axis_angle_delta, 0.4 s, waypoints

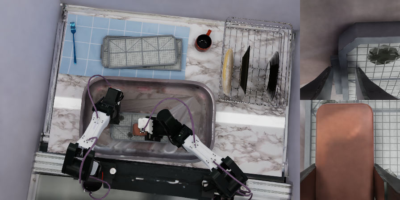R 207 82 71, -8 80 -59, 100 8 -3, 52. L 234 246 27, 7 -1 -100, 6 -100 1, 24. Camera 148 55 1505, 14 2 -99, 13 -99 0

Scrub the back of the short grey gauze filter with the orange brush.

right position: 0.1 0.1 -0.7; rotation: 0.78 -0.60 -0.15 0.3; gripper: 1.2
left position: 0.0 0.1 0.0; rotation: 0.95 -0.30 -0.01 0.5; gripper: 0.0
